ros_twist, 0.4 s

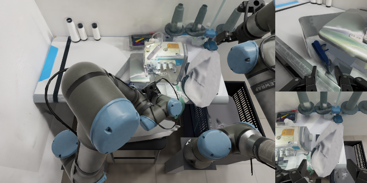R 378 -368 404, 47 -2 -88, -2 -100 1, 87. L 335 -7 47, 63 45 -63, 62 -78 6, 43. Camera -160 32 919, 50 -2 -87, 0 -100 2

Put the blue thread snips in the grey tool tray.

right_twist: {linear: {x: 0.000, y: 0.000, z: 0.000}, angular: {x: 0.00, y: 0.00, z: 0.00}}
right_gripper: {position: 0.087}
left_twist: {linear: {x: 0.061, y: 0.042, z: -0.045}, angular: {x: 0.06, y: -0.06, z: 0.11}}
left_gripper: {position: 0.043}
